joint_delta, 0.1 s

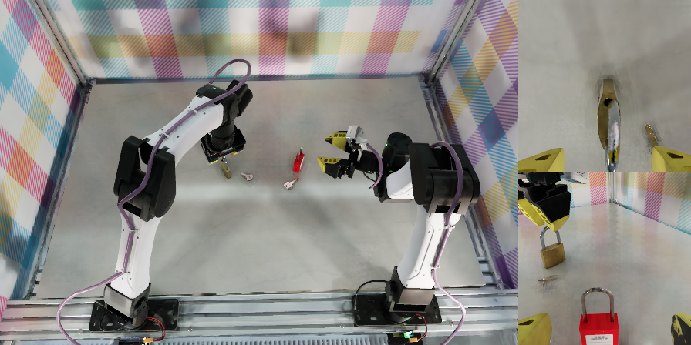R joints -3 117 40 67 -69 -8, 393 -169 109, 41 91 -7, 91 -41 -2, 64. L joints -29 125 110 -70 -7 -54, 395 105 89, 11 7 -99, 42 -91 -2, 44. Camera -174 22 948, 51 -1 -86, -2 -100 0

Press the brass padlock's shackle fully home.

R465456485451445474501 L500502503499504500501
